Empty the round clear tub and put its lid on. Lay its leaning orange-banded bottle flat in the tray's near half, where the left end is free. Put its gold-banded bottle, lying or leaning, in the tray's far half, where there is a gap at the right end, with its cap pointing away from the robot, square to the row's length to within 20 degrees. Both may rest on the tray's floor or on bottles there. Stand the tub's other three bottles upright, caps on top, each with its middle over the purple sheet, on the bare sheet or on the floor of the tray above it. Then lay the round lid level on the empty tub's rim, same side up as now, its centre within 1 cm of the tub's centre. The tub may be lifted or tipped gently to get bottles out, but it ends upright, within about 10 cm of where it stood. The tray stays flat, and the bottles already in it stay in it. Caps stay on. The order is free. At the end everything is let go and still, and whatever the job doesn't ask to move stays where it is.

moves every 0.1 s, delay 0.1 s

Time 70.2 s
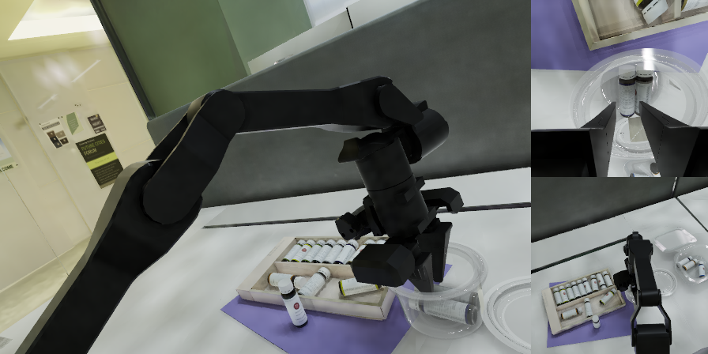C514 R529581343505599490574503567026

R501514498
R500506499
hold
R499502500499500501495
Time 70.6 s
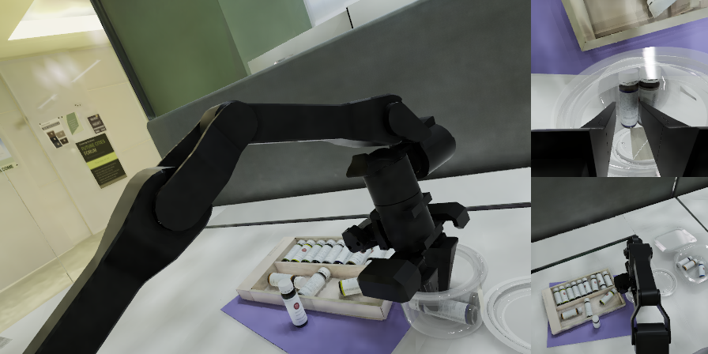C514 R529584343504599490574504567025

R500502500499500500495
R500502499499500500492
R499501499500500500492
R499500500500500501495
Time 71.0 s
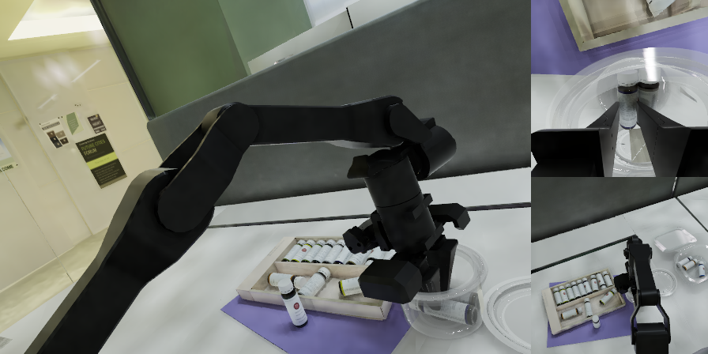C514 R529584342504599490574504567017

R500501500500500500492
R501500500500500500495
R500500500500500500495
R501500500500500500506
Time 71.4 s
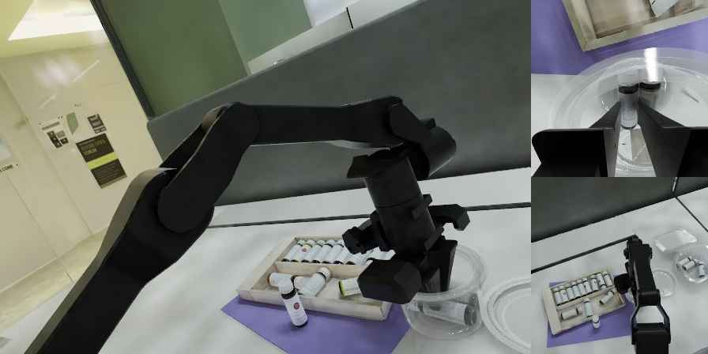C514 R529584342504599489574504567016

hold
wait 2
R500497500
R499494500
R495495496
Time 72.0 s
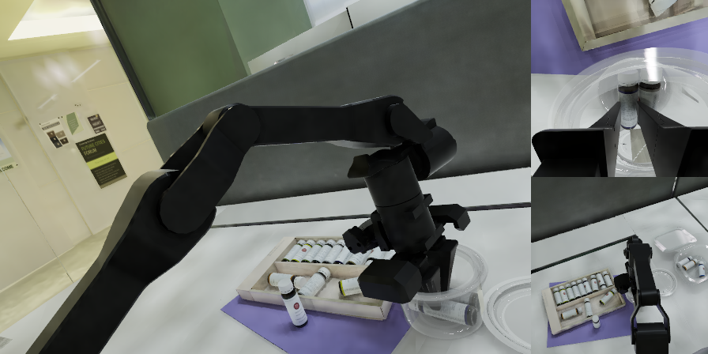C514 R529584342503599489574505567016

R491498492
R493501494500500500514
R498500498500500500510
R500501501500500500505
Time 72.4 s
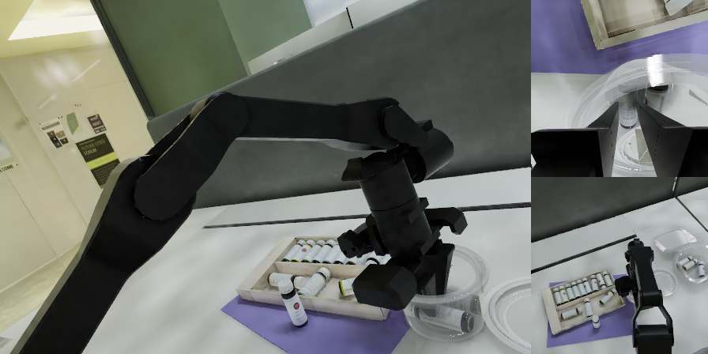C514 R527584340504599489574504567030

R500503501
R500508500
R500512499
R500508499
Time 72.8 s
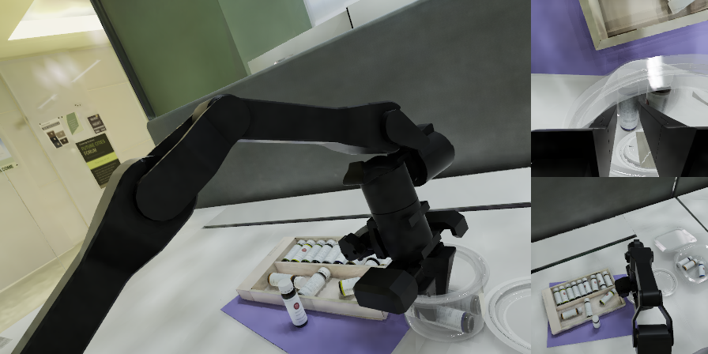C514 R527587340504599489575505567024

R500503500
R500499501500500500495
R500499501500500500495
R499499501500500500492
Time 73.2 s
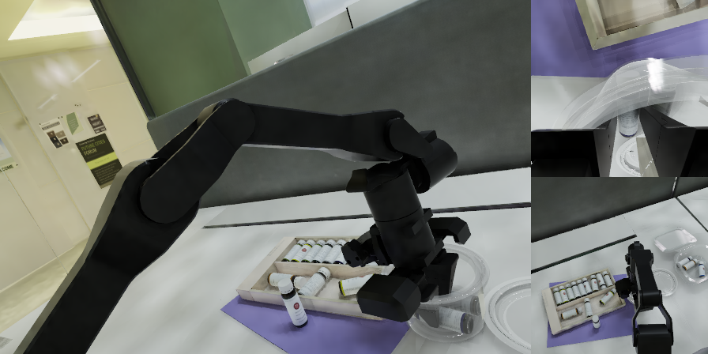C514 R527587340503599489575505566022

R500499500500500499492
R500500500500500500495
R500500500500500500492
R500499500500500500495
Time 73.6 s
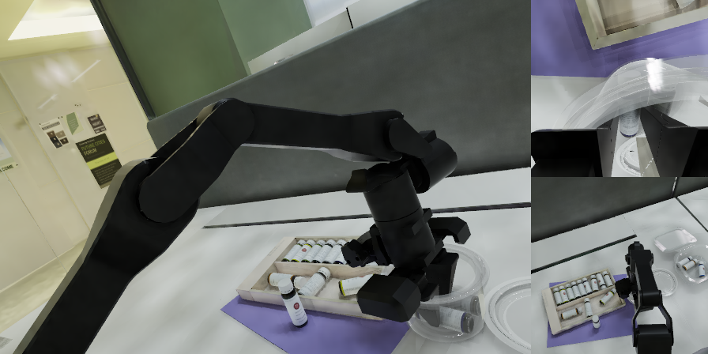C514 R527587340503599489575505566021

R500500500500500500495
R501500501500500499506
hold
hold
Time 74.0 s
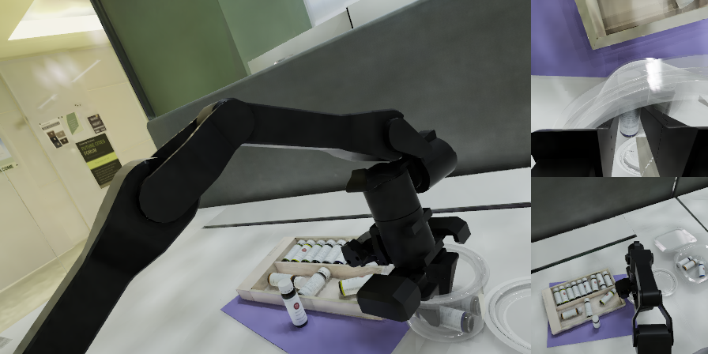C514 R527587340504599489574504567020

hold
hold
R499492500
R498485500
R499471499
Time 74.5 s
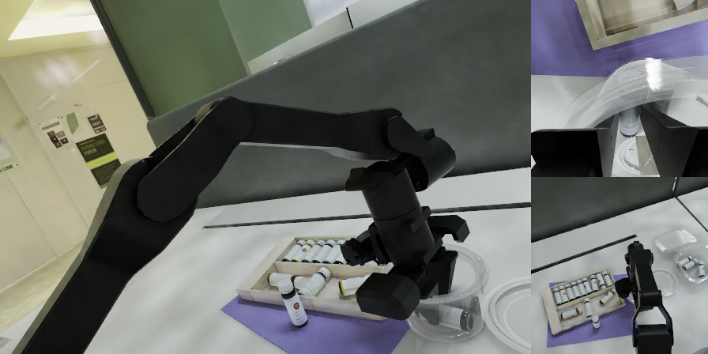C514 R527585340504599489574504567020

R499462500501500499500
R494457503505504496500
R487458504508507494500
R476468511517516490500
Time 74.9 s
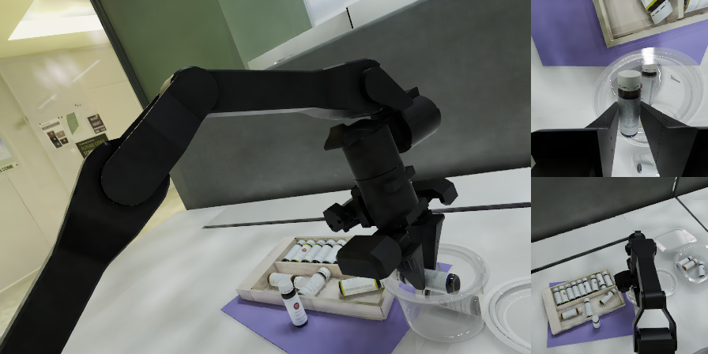C514 R524569340508599494578498563020

R468476515525524487500
R467490516533530488500
R471496516537531489500
R473506513539529494500
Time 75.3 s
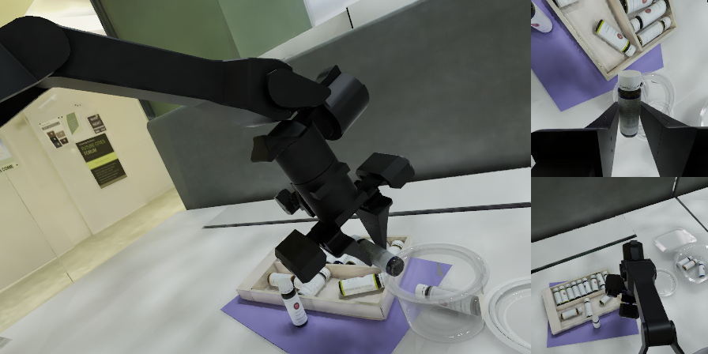C514 R512563346529592526591465521020

R475510513541527497500
R477514512543523500500
R478515511543520502500
R478517510544515505500
